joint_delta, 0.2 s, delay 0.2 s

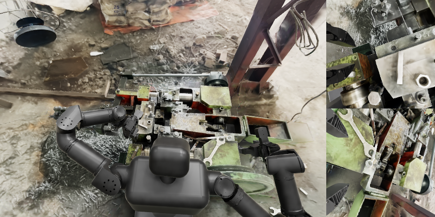R joints 62 -52 -99 -143 -72 81 36, 264 -441 160, 53 22 -82, 38 -92 -1, 94. L joints -133 57 -140 -126 161 47 62, 309 248 38, 3 12 -99, -35 -93 -13, 40. Camera -179 20 1173, 55 2 -84, 6 -100 1

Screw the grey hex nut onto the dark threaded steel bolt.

L394588370328475410485501
